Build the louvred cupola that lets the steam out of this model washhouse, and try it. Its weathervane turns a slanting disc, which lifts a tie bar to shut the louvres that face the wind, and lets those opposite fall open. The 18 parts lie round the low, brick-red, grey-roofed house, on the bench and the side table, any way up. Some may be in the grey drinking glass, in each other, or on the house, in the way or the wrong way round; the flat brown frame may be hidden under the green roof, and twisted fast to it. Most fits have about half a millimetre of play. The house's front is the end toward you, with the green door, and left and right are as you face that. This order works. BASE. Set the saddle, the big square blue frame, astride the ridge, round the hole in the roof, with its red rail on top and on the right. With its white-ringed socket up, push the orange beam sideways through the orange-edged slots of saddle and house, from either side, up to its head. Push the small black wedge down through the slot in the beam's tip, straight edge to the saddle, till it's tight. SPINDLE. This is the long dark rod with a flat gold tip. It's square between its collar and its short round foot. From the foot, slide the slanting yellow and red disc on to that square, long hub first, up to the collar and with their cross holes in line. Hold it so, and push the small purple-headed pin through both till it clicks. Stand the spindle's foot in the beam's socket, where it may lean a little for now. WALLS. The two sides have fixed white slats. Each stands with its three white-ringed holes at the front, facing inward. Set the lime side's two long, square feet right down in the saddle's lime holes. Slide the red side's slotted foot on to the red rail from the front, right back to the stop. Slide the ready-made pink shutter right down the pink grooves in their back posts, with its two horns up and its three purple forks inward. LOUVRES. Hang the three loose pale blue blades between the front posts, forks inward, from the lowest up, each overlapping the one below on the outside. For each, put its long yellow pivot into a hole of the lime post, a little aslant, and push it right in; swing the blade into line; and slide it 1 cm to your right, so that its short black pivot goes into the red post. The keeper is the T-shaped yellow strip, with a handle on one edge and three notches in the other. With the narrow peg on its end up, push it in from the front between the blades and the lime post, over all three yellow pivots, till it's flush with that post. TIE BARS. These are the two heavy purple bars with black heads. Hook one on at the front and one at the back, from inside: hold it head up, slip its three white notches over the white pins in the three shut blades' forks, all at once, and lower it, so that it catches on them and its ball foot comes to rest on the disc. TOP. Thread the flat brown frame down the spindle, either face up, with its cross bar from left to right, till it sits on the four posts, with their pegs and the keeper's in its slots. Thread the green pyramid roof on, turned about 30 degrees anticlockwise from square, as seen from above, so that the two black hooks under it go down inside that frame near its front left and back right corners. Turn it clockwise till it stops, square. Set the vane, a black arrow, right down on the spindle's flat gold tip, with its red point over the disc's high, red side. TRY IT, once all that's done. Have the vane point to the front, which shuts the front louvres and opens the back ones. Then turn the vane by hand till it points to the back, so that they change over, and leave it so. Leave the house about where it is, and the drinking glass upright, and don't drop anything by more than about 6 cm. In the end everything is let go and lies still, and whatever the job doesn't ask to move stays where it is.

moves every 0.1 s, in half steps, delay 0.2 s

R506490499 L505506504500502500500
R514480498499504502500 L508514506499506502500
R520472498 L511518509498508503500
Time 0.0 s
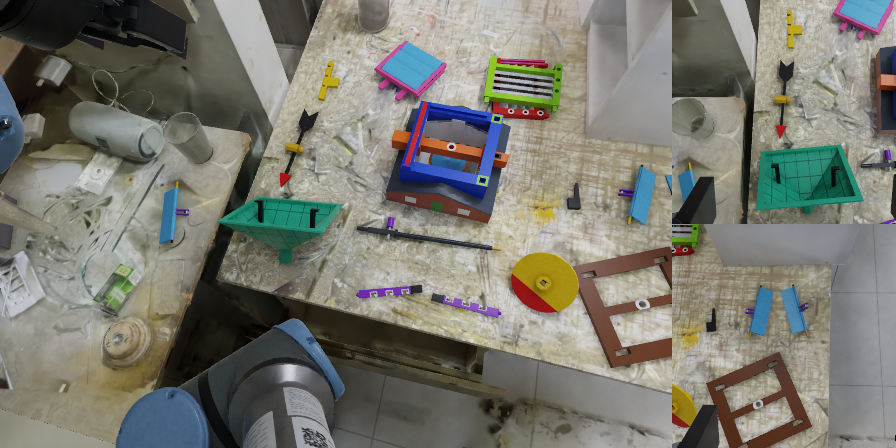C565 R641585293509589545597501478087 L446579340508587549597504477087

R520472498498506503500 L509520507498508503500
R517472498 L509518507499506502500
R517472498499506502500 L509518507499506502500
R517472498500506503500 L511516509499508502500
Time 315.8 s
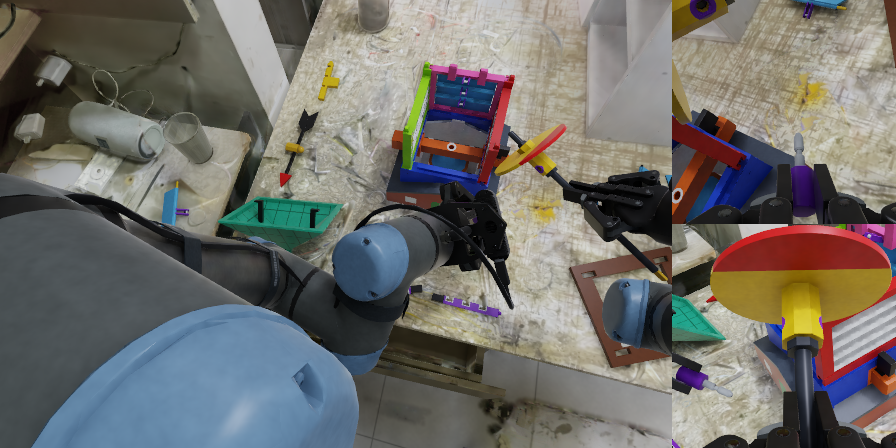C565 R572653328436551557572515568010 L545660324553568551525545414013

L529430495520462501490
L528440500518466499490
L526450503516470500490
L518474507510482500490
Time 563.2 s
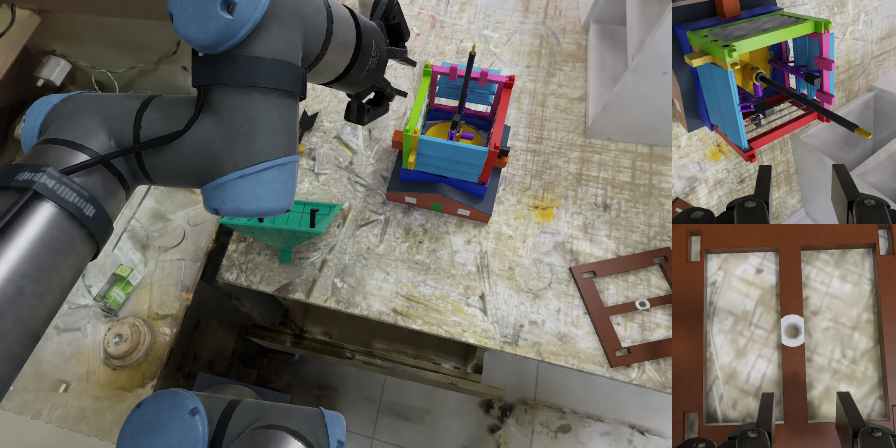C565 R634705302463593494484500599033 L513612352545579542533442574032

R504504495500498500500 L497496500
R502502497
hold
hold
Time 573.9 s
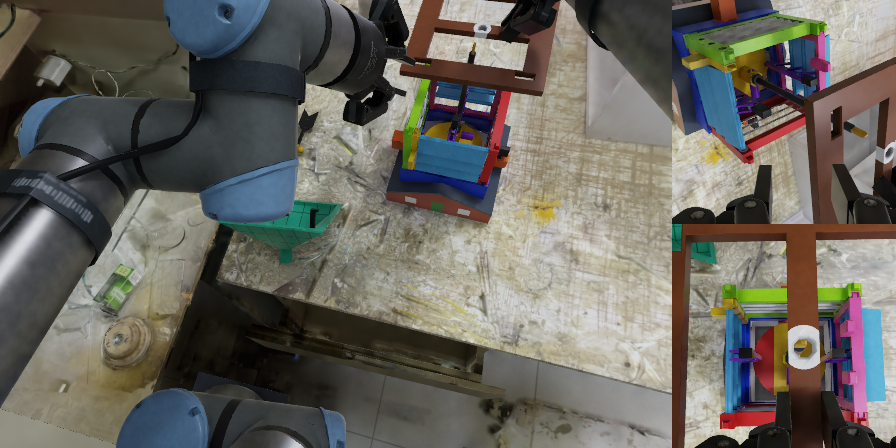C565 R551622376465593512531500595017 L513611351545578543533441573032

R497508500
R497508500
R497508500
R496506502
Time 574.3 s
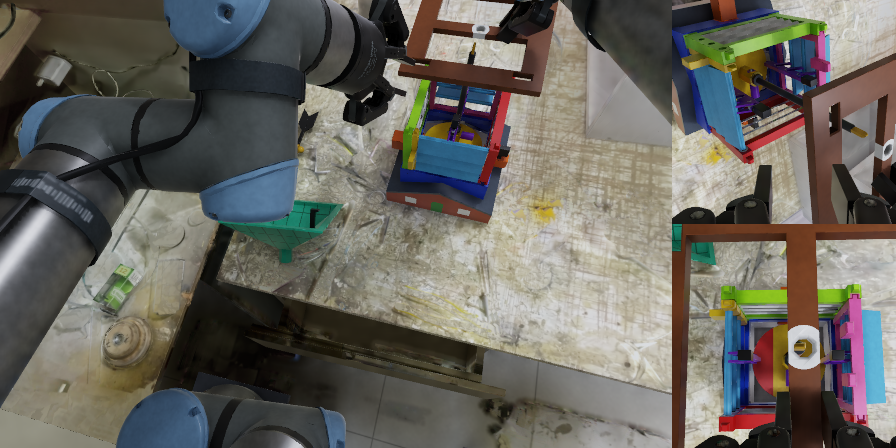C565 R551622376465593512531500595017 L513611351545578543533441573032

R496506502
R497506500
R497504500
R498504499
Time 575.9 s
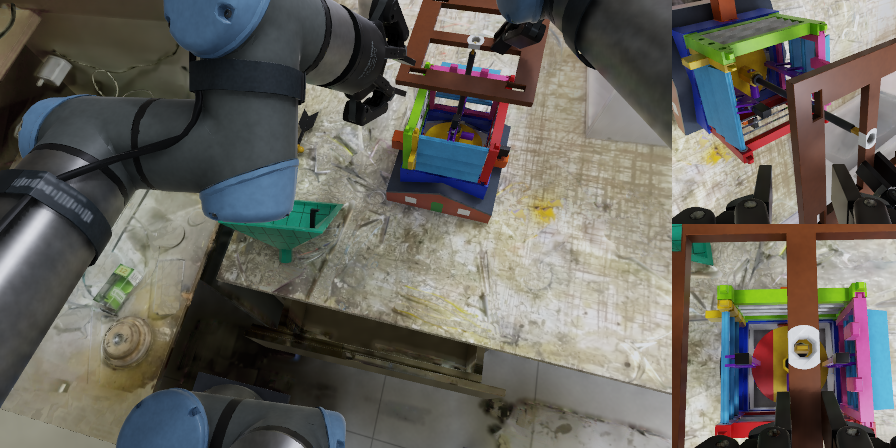C565 R550628376464592512532500595017 L513611351545578543533441573032

R500522500
R500522500
R500522500
R500522500
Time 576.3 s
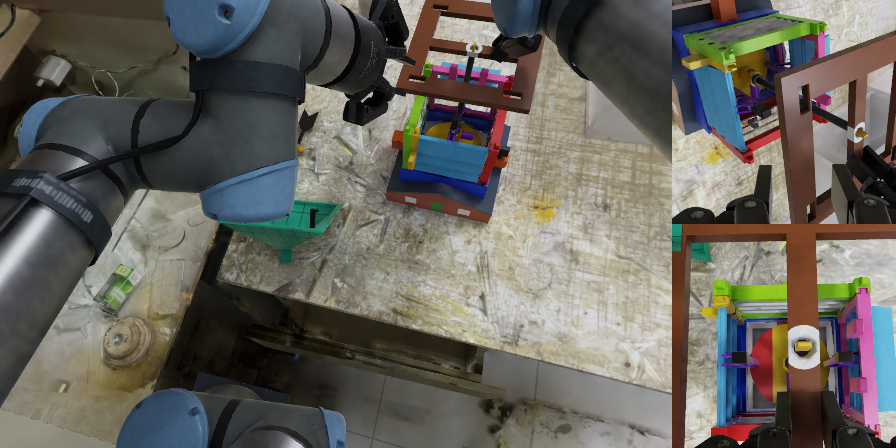C565 R550632376464592512532500595017 L513611351545578543533441573032

R498522499
R497522500
R497522500
R499522502
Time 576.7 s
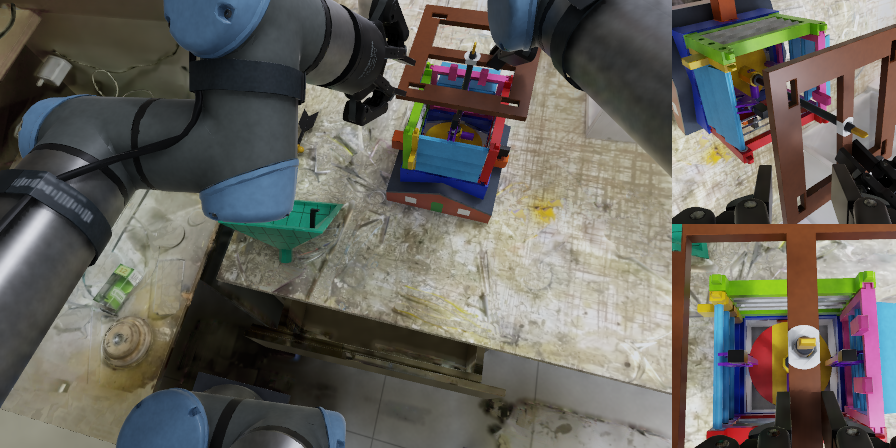C565 R550636376464592512532500595017 L513611351545578543533441573032

R500514500
R498514499
R498516499
R498522499
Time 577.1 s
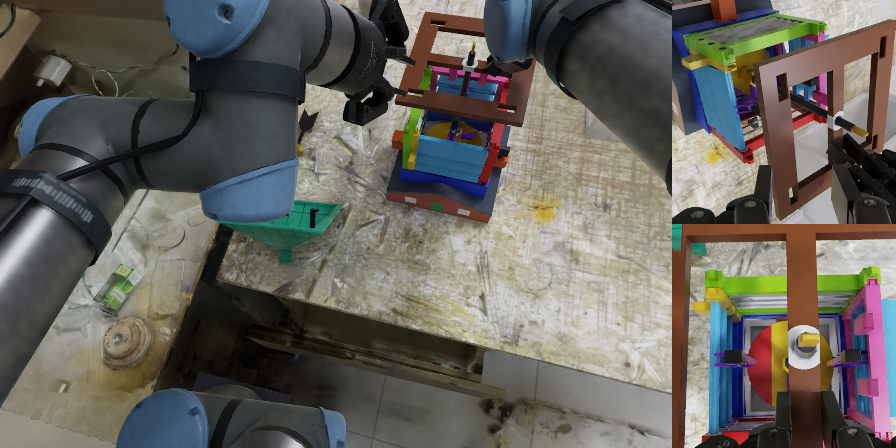C565 R550639376464592512532500595017 L513611351545578543533441573032

R499522502
R497522500
R497522500
R498522499
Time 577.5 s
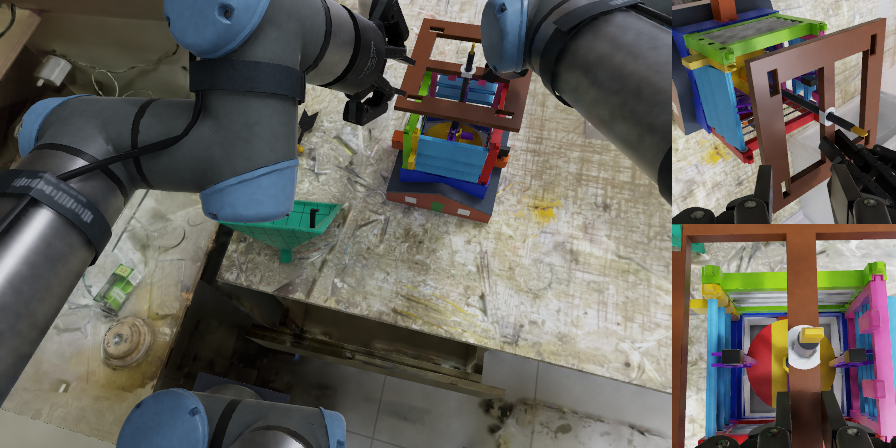C565 R549643377464592512532500595017 L513611351545578543533441573032

R500514500
R500514500
R500516500
R500522500
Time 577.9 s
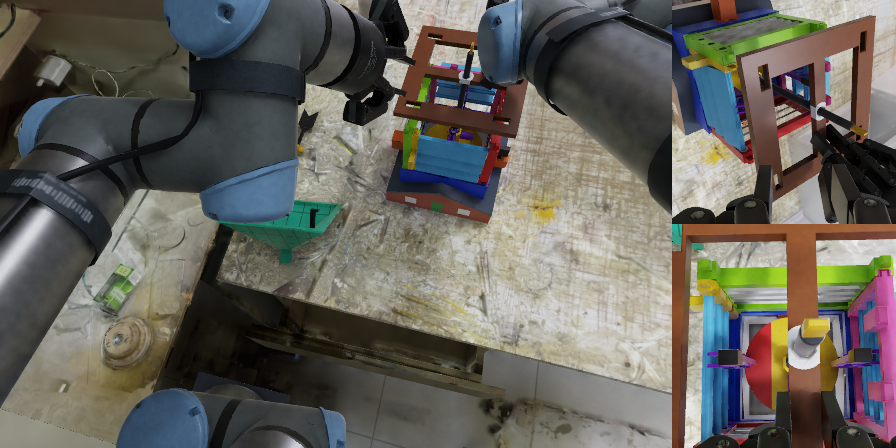C565 R549646376464592512532500595017 L513611351545578543533441573032

R500522500
R500522500
R500520500
R500518500
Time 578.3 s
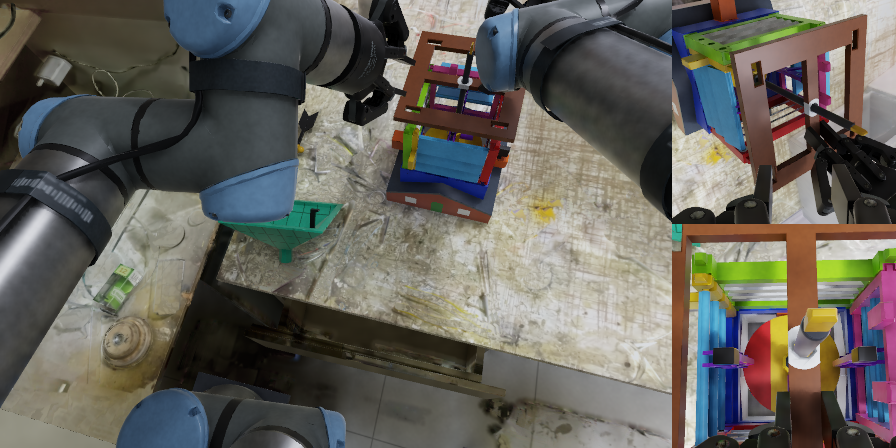C565 R549650376464592512532500595017 L513611351545578543533441573032

R500510500
R500510500
R500510500
R500514500
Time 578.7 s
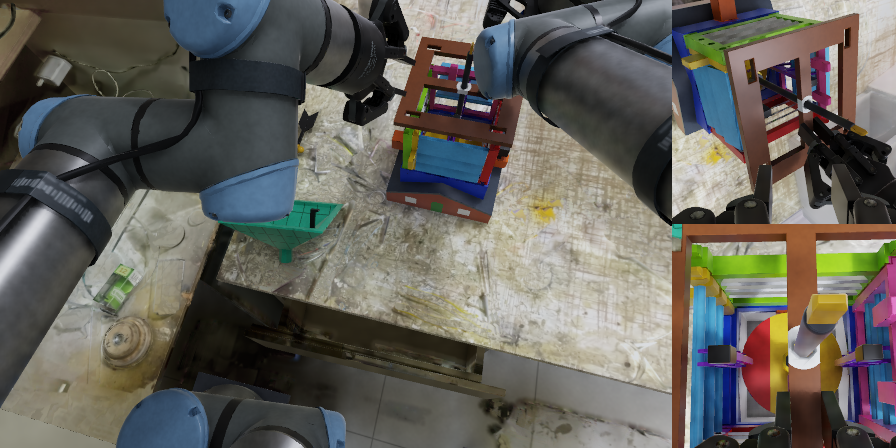C565 R549653376464592512532500595017 L513611351545578543533441573032

R500512500
R500510500
R500508500
R500508500
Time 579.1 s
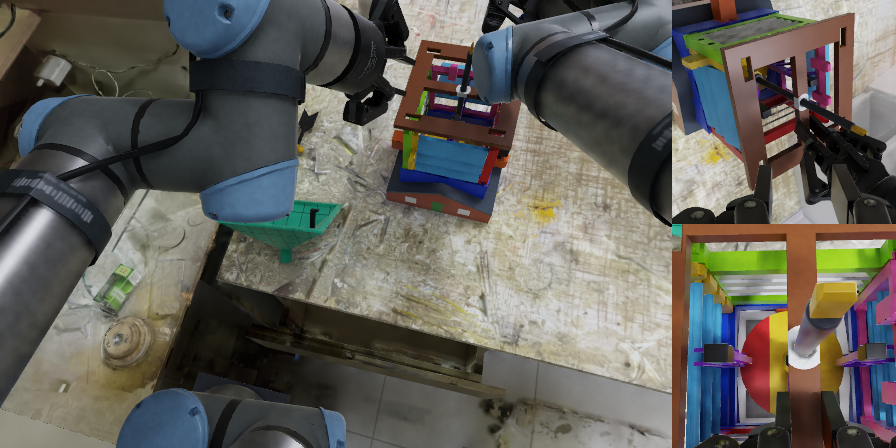C565 R549655376464592512532500595017 L513611351545578543533441573032

R500508500
R500508500
R500506500
R500506500
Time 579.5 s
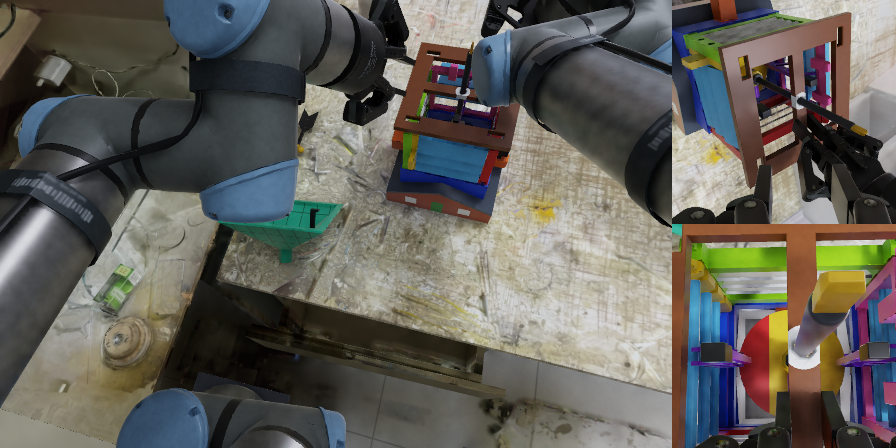C565 R549656377464592512532500595017 L513611351545578543533441573032

R500506500
R500506500
R500506500
R500506500
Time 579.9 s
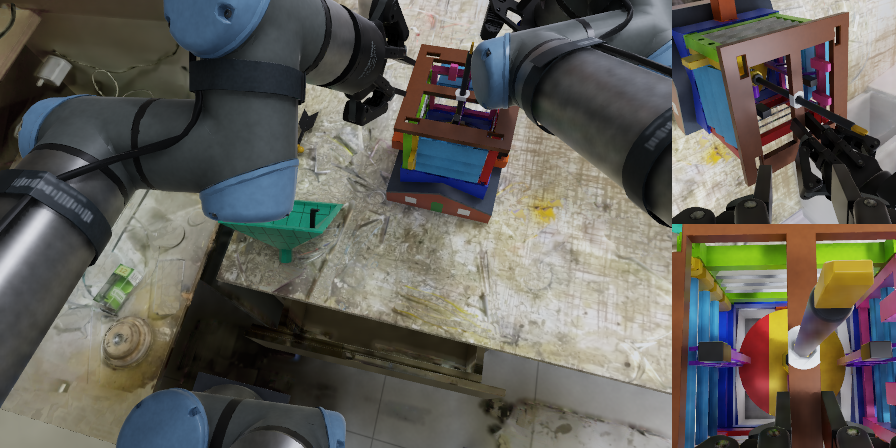C565 R549657377464592512532500595017 L513611351545578543533441573032

R500506500
R500506500
R500506500
R500506500
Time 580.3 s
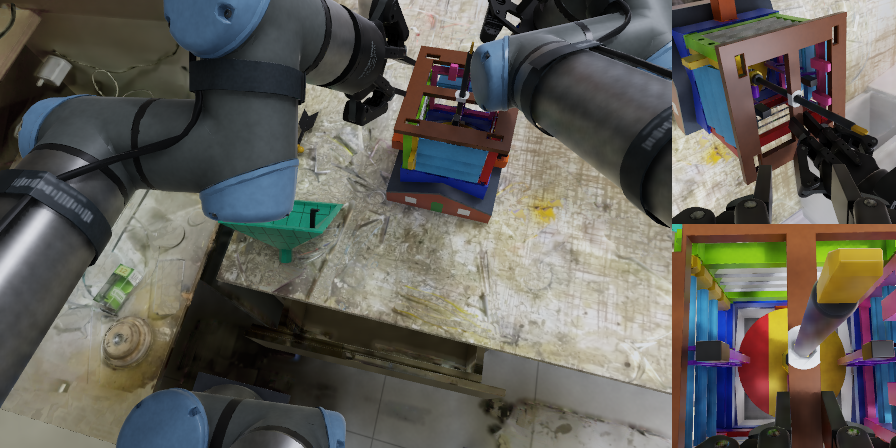C565 R549658377464592512532500595017 L513611351545578543533441573032

R500504500
hold
hold
hold
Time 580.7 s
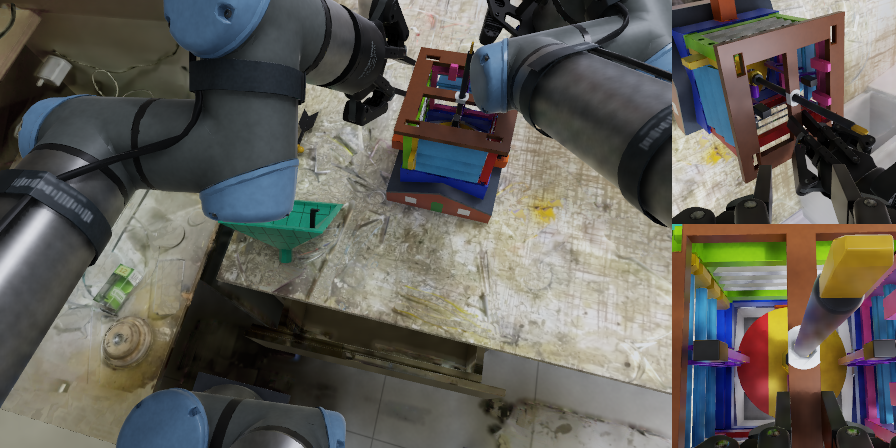C565 R549659377464592512532500595017 L513611351545578543533441573032

R500502500
R500504500
R498504499
R498506499
R500506500
R502506501
R500504500
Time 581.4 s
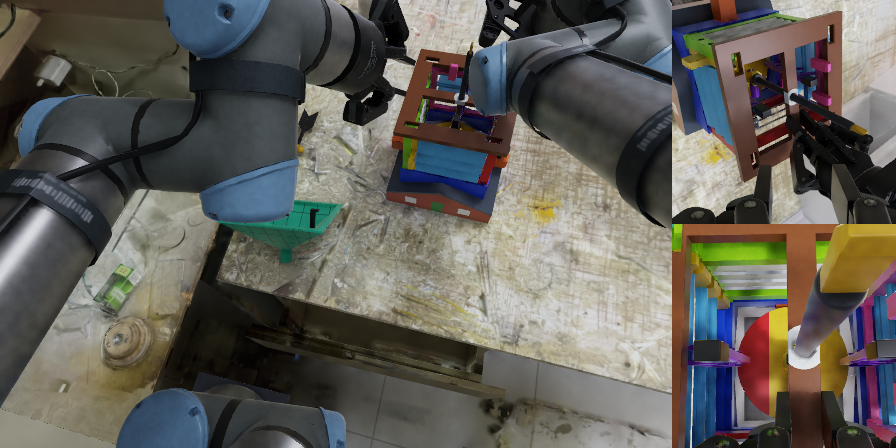C565 R549660376464592512532500595017 L513611351545578543533441573032

R501504498
R501506498
R500506500
R502506501
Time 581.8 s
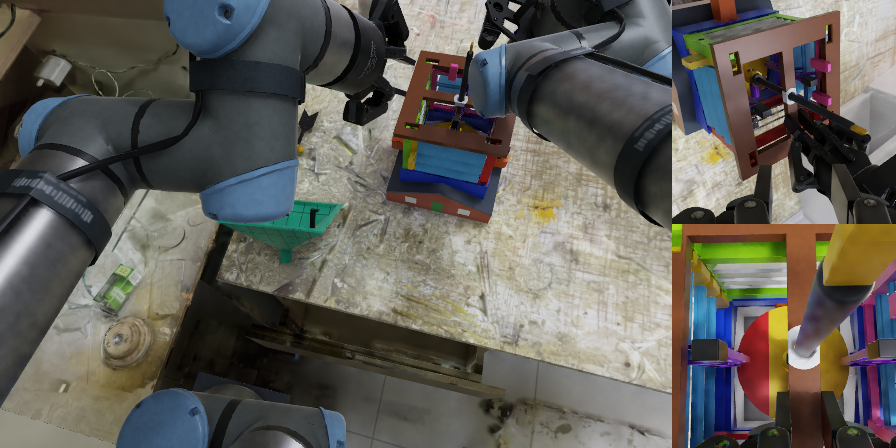C565 R549661376464592512532500595017 L513611351545578543533441573032

R502504501
R500504500
R500502500
R500504500
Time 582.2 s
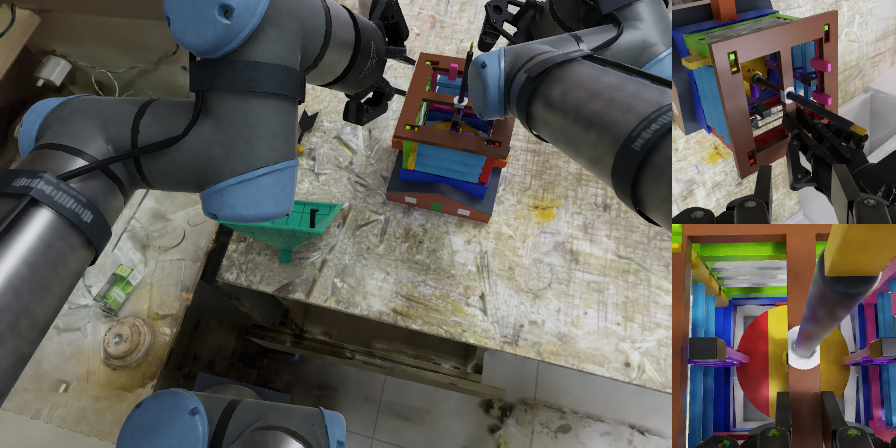C565 R549662376464592512532500595017 L513611351545578543533441573032

R500504500
R500504500
R500500500
hold
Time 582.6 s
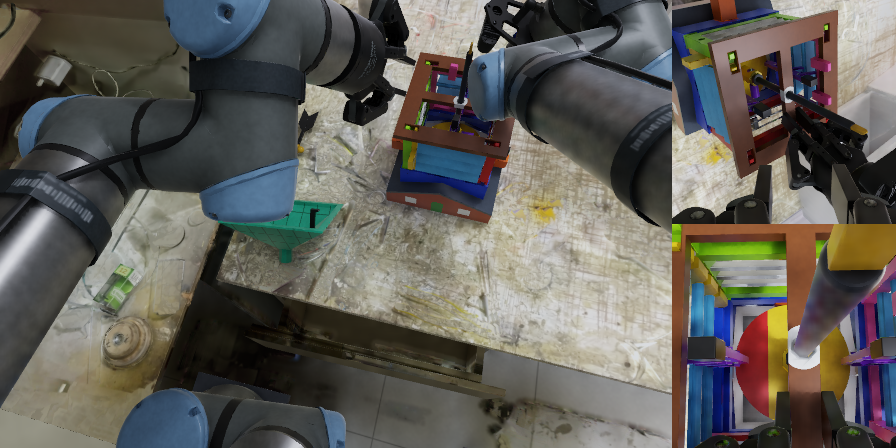C565 R549662376464592512532500595017 L513611351545578543533441573032

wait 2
R500500500500500500514
R500500500500500500514
R500500500500500500514
R500500500500500500507
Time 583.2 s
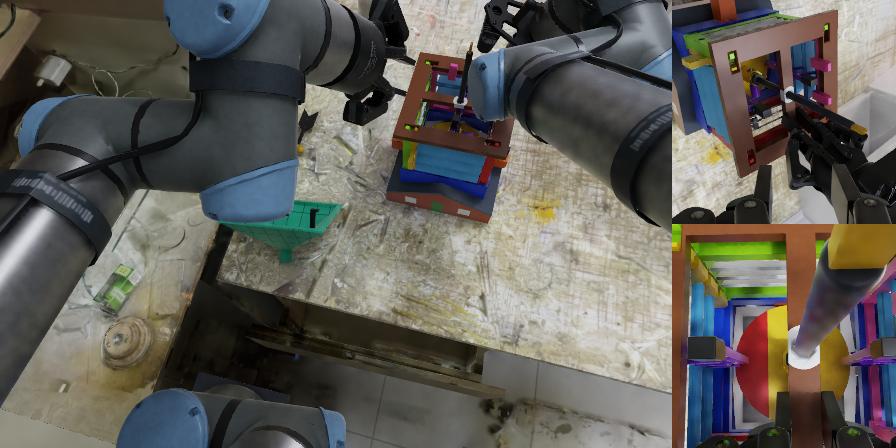C565 R549662376464592512532500595023 L513611351545578543533441573032

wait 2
R504490498 L492508497499498502500
R508480496 L484516495495498503500
R508478499 L484516495
R510474500 L485514496
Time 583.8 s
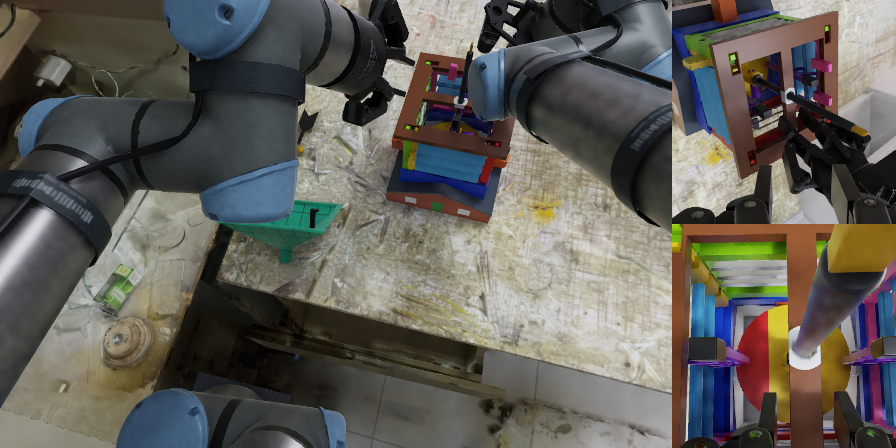C565 R549661376464592512532500595031 L512612351543579543533442574032

R511472499 L487512497499498502500
R512466497 L484516495498496503500
R510466497499502502500 L482518493495496503500
R508466496498504503500 L478522493493496505500
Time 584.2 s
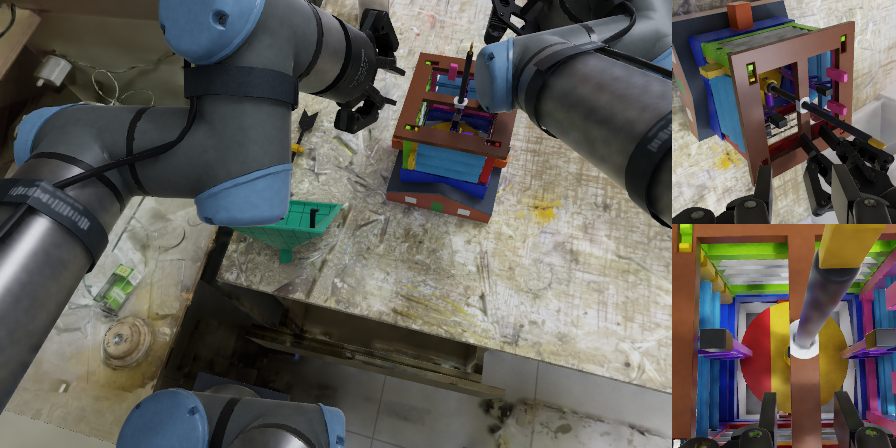C565 R551657375464592512532500595031 L509615350542581542533444576032

R508470496496506505500 L479520494495498503500
R502476497495510506500 L479520494495498503500
R495482496491514508500 L479520494495496503500
R491482495487518510500 L478524493493496505500
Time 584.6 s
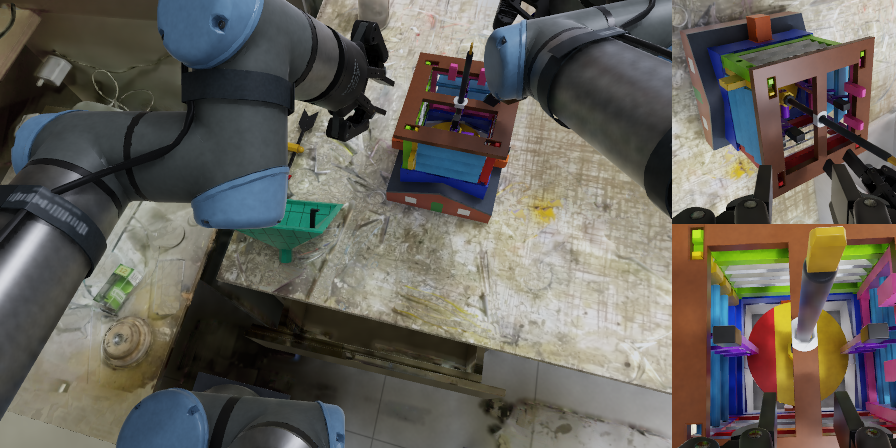C565 R552652374462592511535504594031 L505619349539583540533447578032

R495486496491512508500 L484516495495498503500
R494488498490514510500 L484518495496498502500
R492492497488516511500 L482518493496498502500
R489490494484520513500 L478522493495496503500
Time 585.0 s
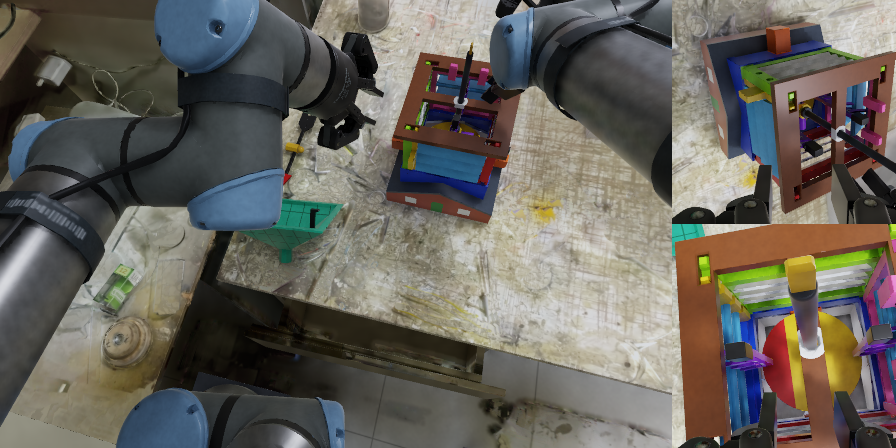C565 R550650374458590508543512590031 L502622348537585537532451581032

R494492495489514507500 L484516495495498503500
R492492497489514507506 L484516495496498505500
R491492495488516508506 L481520492495498503500
R487488494484520513506 L476524491493496505500
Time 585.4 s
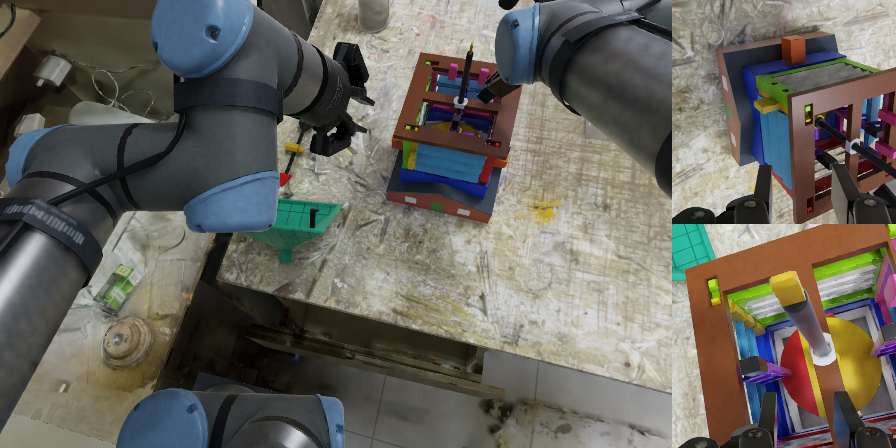C565 R549649372454588505551522583031 L499625347534587536532453582032

R492492497490514510500 L484518495496496502500
R494492498490514510500 L484516495498498503500
R492492497490516510500 L481520495495498503500
R489490494484520513500 L478522493493498505500
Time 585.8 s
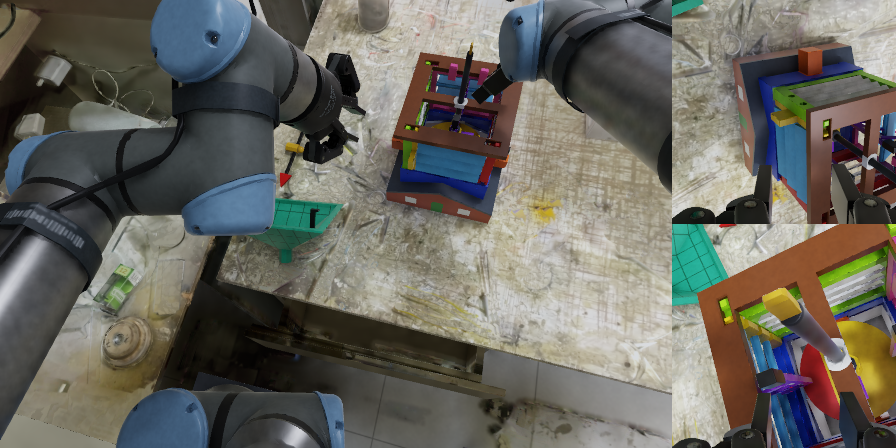C565 R546647372448585504557531576037 L495629346532589534531456584032

R492494497488514508500 L484518495495496503500
R494494495488514508500 L482518493496496502500
R492492497488516508500 L481518492495496503500
R489490494484520513500 L476524491495498503500
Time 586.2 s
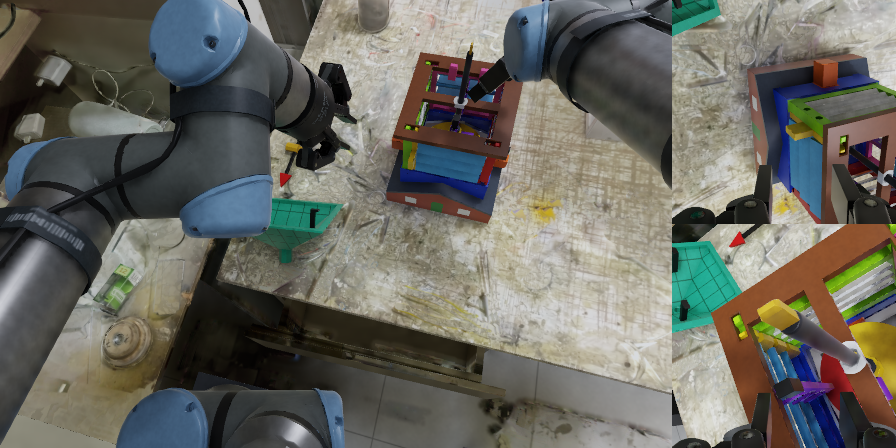C565 R545646371443582502562541567037 L492632345529590532530460586032

R492492497490514510500 L484516495
R494494495490514510505 L484518495496498502500
R492492494488516508505 L484518495495496503500
R489490494486520512505 L476524491493496505500
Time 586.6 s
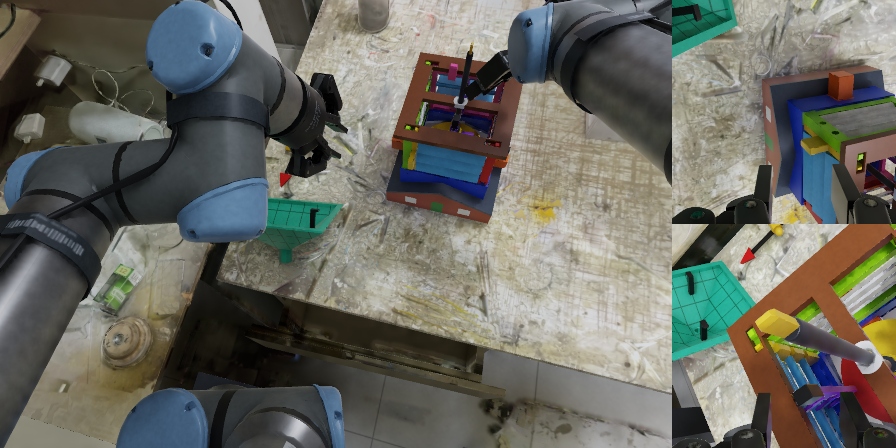C565 R543645370438579502565550557037 L489635344527592530530463588032

R492490497490514510500 L482518493495498503500
R492490497490514510500 L482518493495498503500
R492490494487516510500 L482520493495496503500
R489490494484520510500 L477524494493496505500
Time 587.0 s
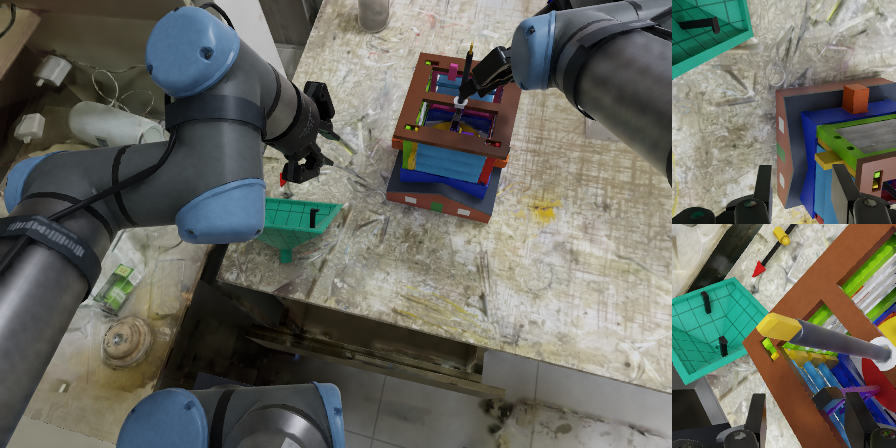C565 R541644369434575502567558546042 L485638343524593527529466590032

R494490495491514508500 L484518495
R492490497491514508500 L484518495495498503500
R492490494488516511500 L482520493495498503500
R489488494484520513500 L476524491493496505500
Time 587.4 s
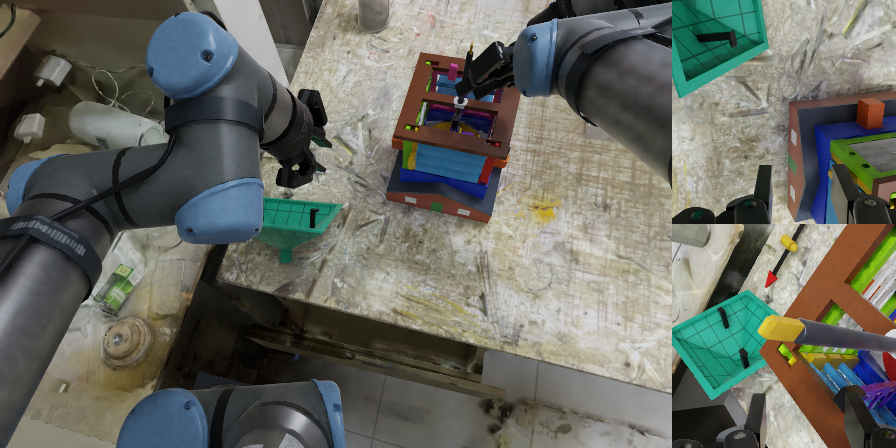C565 R539643368430571503568565534042 L482642342521594525528470591032

R494490495490514510500 L482518493
R492490497491514508506 L482518493496498502500
R492488497488516508506 L482520493495498503500
R489488494484520513506 L478526493493496505500
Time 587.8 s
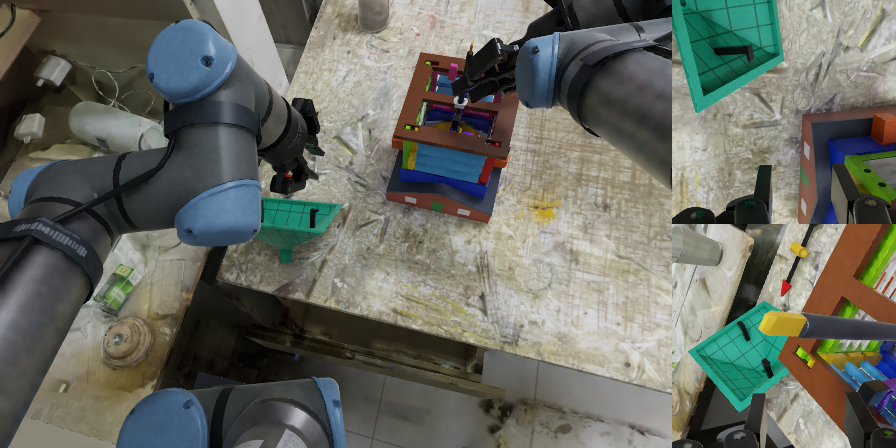C565 R537641367426567505566572522042 L478645341519596522527473592032

R494490495490514510500 L484518495495498503500
R494490495490514510500 L484518495496498502500
R492490497488516508500 L482518493496498502500
R489488494486520512500 L478524493495496503500
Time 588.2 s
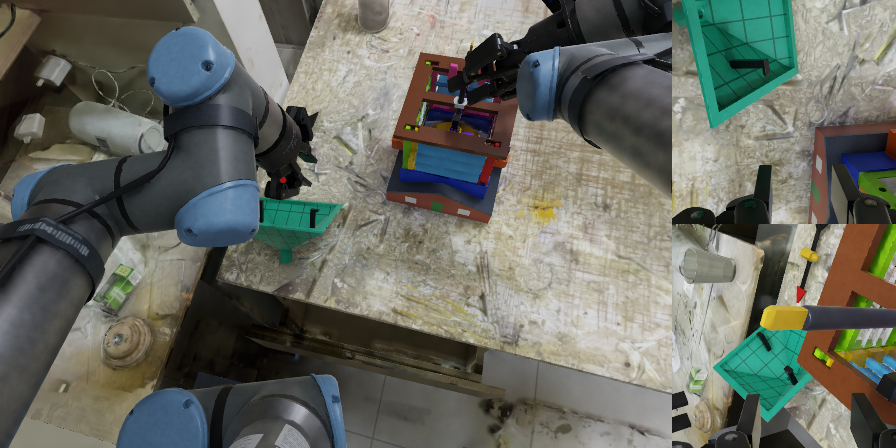C565 R535640366422563507563577509048 L475648340516597520526477594032

R494490495491514508500 L484518495495496503500
R492490497490514510500 L484518495495498503500
R491488495487516510500 L482520493495498503500
R489488494484520513500 L476524491495498503500
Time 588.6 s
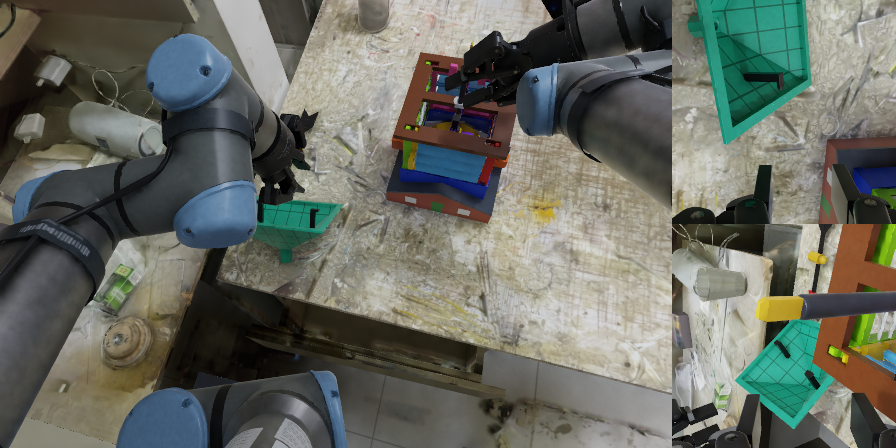C565 R534639365420559511559581496048 L472652339514598517524480595032

R494492495490514510500 L482518493495498503500
R491490495491514508500 L484516495496496505500
R491492495488516508500 L481518495495496503500
R487490494484520510500 L478522493495496503500
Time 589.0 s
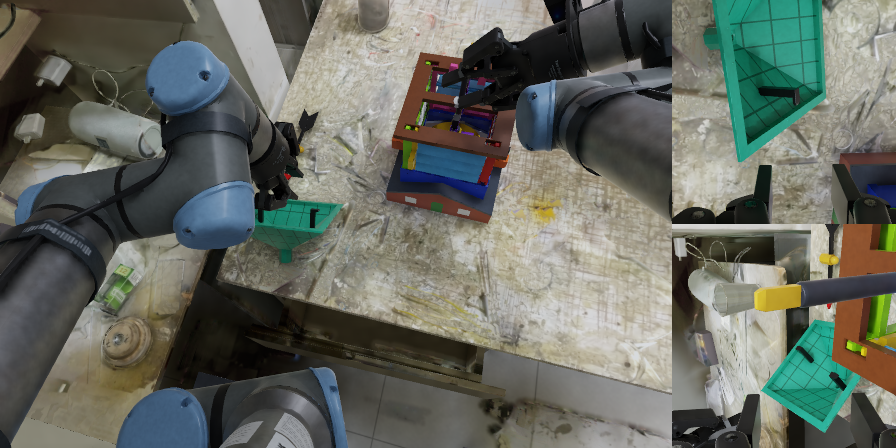C565 R532637364417554515552584484048 L468655338511598514524484596032

R491490495490514510500 L484518495
R491492495490514510505 L485518493495498503500
R491492495488516511505 L481520495495498503500
R489492494484520513500 L475524493493496505500
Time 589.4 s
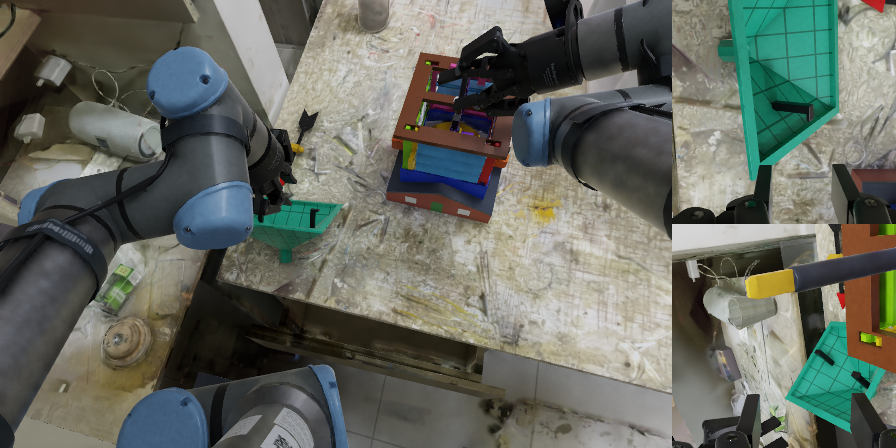C565 R530635364416550519545585472048 L465658337509599512522487597032

R491494495488512508500 L484518495
R491494495488512508500 L484516495498498503500
R491492495488514508500 L484518495496498502500
R489490494487518510500 L479520494495498503500
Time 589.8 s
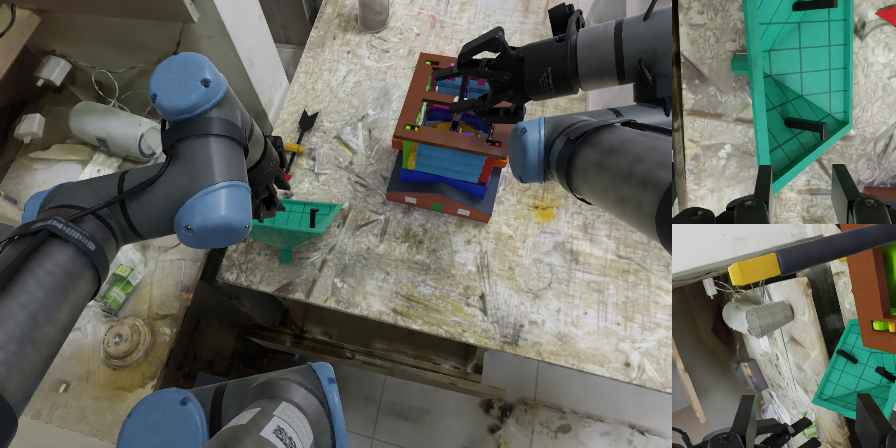C565 R528634363415547523536585461053 L461661336507599509520490597032

R491494495490514510500 L484518495495498503500
R491494495490514510500 L484516495496498505500
R492494497490514510500 L487516494
R491494495488514508500 L487514494496498502500
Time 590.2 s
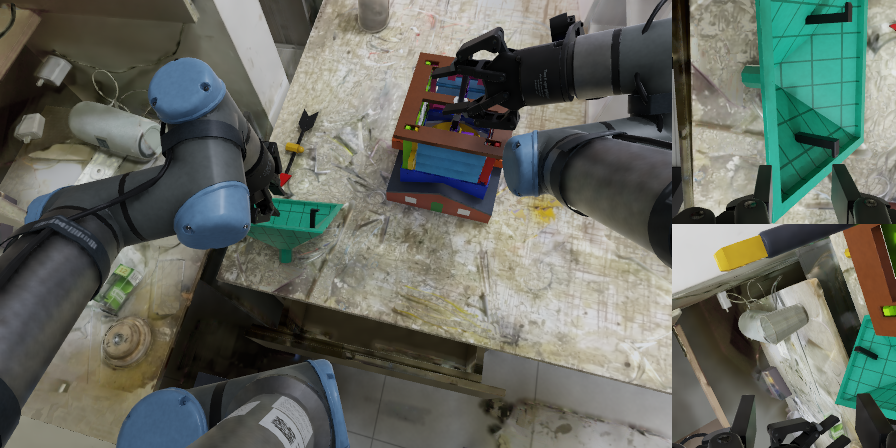C565 R527633362415543529526584452053 L458665335505600506519493598032

R492494497489512507500 L488512496
R492496497492510507500 L490510497496498502500
R495494496492510507500 L491510498
R494492495492512507500 L491510498498498503500
